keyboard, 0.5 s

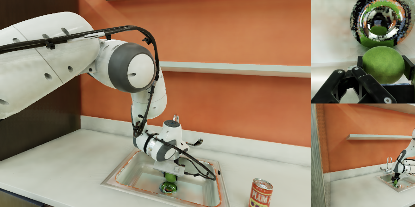R 110 512 727, 9 95 30, -96 0 29, 58. Camera 427, 1 17 99, 100 -6 0

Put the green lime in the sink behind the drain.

> f1 x39
